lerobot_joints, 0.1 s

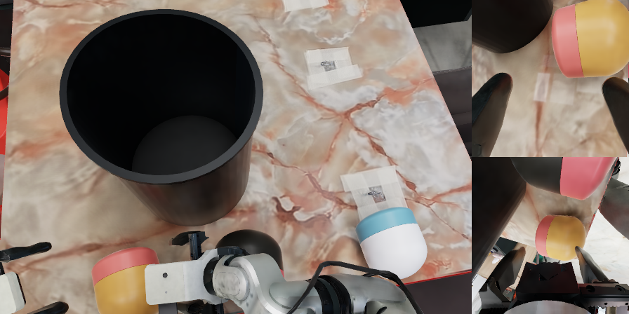R joints -31 -24 56 -43 -18 80 39, 214 28 389, 36 52 -77, -93 13 -35, 73. L joints -6 68 -13 15 -20 -29 -65, 248 203 396, 28 -71 -64, -94 -7 -34, 72. Camera 64 -22 1044, 42 -11 -90, -24 -97 0
{"right_j1.pos": -30.9, "right_j2.pos": -24.1, "right_j3.pos": 56.5, "right_j4.pos": -43.1, "right_j5.pos": -17.7, "right_j6.pos": 79.8, "right_j7.pos": 39.0, "right_grip.pos": 100, "left_j1.pos": -5.6, "left_j2.pos": 67.8, "left_j3.pos": -12.9, "left_j4.pos": 14.8, "left_j5.pos": -20.0, "left_j6.pos": -28.6, "left_j7.pos": -65.0, "left_grip.pos": 99}

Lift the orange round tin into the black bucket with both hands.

{"right_j1.pos": -33.3, "right_j2.pos": -22.6, "right_j3.pos": 58.7, "right_j4.pos": -41.7, "right_j5.pos": -18.1, "right_j6.pos": 82.3, "right_j7.pos": 39.1, "right_grip.pos": 100, "left_j1.pos": -6.2, "left_j2.pos": 67.0, "left_j3.pos": -13.6, "left_j4.pos": 18.8, "left_j5.pos": -17.6, "left_j6.pos": -34.2, "left_j7.pos": -66.8, "left_grip.pos": 100}
